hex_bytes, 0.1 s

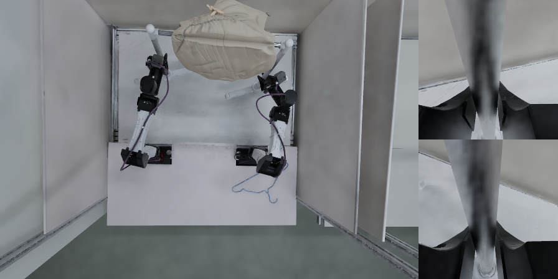R 292 1083 293, -52 12 84, 85 4 52, 22. L -187 1001 365, 24 4 97, 97 4 -24, 21. Camera 1372, 3 100 -2, 100 -3 0

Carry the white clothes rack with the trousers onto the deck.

82D75B7C58417FB805FEC8247CB7ED7B87F47FDFFF
